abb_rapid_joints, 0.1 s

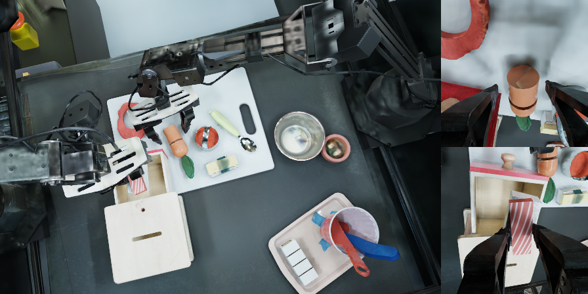R joints -7 -12 30 4 60 -106, 30 -142 162, -4 21 -98, -13 97 21, 24. L joints -14 44 -27 18 74 57, -65 -61 31, 29 -4 -95, -20 97 -11, 55. Camera 156 -8 769, -21 7 -97, 26 96 1
T_ROB_R: MoveAbsJ [-7.3,-11.6,29.7,4.5,59.5,-105.6], vmax, fine, tool0;
T_ROB_R: g_MoveTo 23.9;
T_ROB_L: MoveAbsJ [-14.0,44.1,-27.0,17.7,73.5,56.9], vmax, fine, tool0;
T_ROB_L: g_MoveTo 55.4;

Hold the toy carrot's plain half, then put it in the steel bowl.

T_ROB_R: g_MoveTo 17.2;
T_ROB_L: MoveAbsJ [-14.1,44.0,-26.2,17.7,72.9,56.7], vmax, fine, tool0;
T_ROB_L: g_MoveTo 49.2;
